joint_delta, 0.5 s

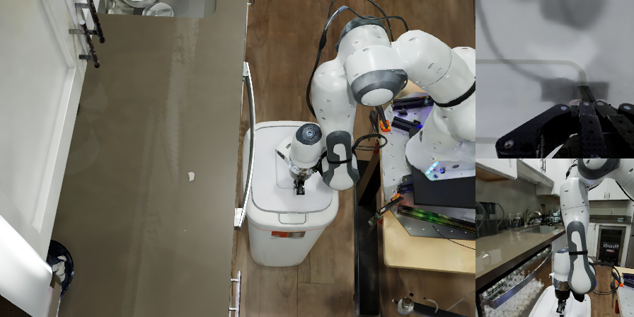R joints 8 46 2 -144 3 191 1, 377 61 -317, -1 1 -100, -9 100 1, 0. Camera 525 849 1403, 3 -45 -89, -100 -8 1

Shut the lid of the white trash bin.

R514514496517510499506500
